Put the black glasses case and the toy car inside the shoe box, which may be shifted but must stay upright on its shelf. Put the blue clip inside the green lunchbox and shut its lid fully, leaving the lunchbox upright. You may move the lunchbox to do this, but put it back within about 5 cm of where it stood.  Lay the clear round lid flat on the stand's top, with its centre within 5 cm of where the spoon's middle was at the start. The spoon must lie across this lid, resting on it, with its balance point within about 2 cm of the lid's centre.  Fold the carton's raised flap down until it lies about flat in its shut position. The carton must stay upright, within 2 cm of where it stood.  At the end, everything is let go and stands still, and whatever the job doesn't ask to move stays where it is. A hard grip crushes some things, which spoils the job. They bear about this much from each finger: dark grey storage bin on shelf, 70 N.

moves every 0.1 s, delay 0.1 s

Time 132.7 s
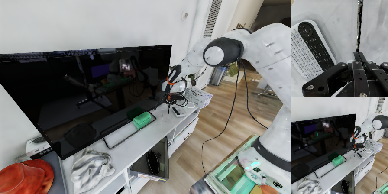C532 R564652445501600500402501522004e586507361

hold
R509500501500502501496
R519500502499504501496
R532500504499506501496
R542500503499508501496
R542500501499508502496
R543499500499508502496
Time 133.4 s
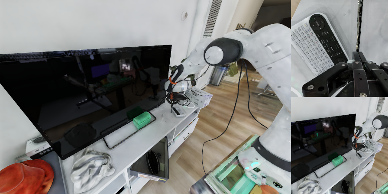C532 R576653448502600499404502529004e590507364

R543498500499507502496
R542496500499506503496
R543495502500507503496
R544495503500507503496
R543494504500507503496
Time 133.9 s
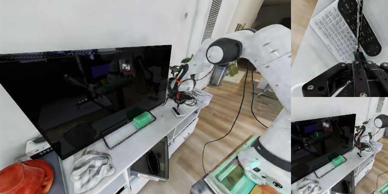C532 R593654452501600498409502540004e597508369

R542494507499508503496
R542494509499509503496
R540494511499509503496
R537495518499509503496
R535496523498510503496
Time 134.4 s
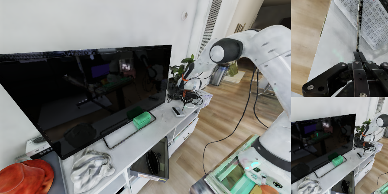C532 R610653456500600497415501552004e604508373

R532499527498510503496
R531503531499511502496
R530506534499511501496
R526508532499510501496
R521514529499509501496
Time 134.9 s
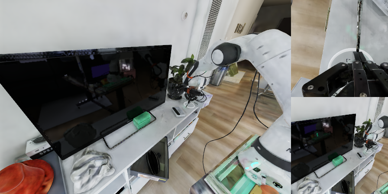C532 R624652466497600495422501563004e611513378

R516518525500507501496
R509516518500505501496
R503518513500503501496
R499517510
R498516508
